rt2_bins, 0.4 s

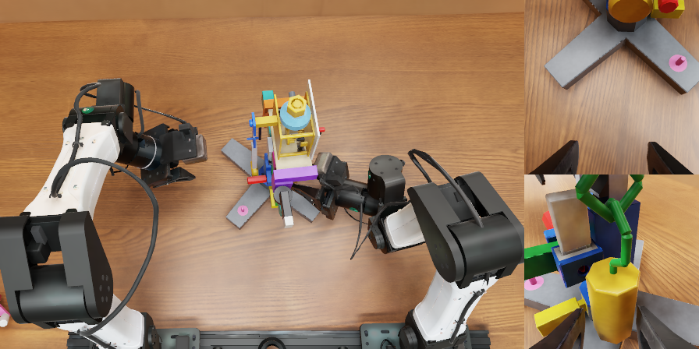R 313 -44 69, 38 88 -27, 92 -40 -1, 35. L 329 170 114, 8 -56 -82, -99 -11 -2, 45. Camera 21 36 913, 34 -1 -94, -2 -100 0

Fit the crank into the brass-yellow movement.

0 117 107 134 127 128 128 163 108 170 132 144 152 179 137
